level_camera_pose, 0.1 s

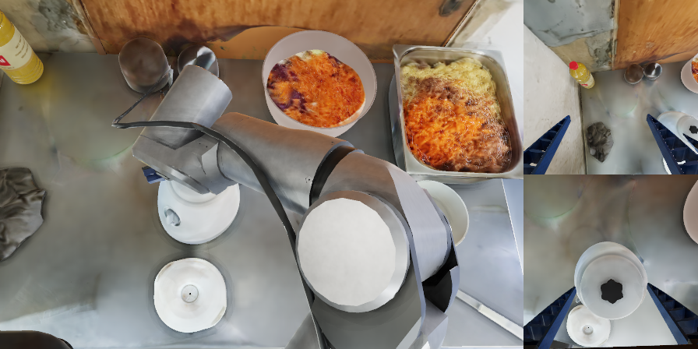R -88 676 260, -7 98 21, 94 0 33, 100. L -433 366 378, 8 82 57, 99 0 -13, 101. Camera 873, 5 94 35, 100 -5 0
R478669315493598521594500533100 L392592345508582557599500487101

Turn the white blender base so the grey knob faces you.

R478670315493598521594500533101
